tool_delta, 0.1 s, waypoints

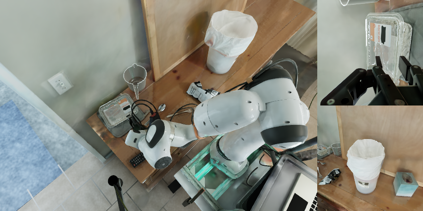R -155 933 397, -46 50 73, 28 87 -42, 33. Camera 1073, -1 89 45, 100 2 0

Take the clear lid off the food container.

R503527527526500500501
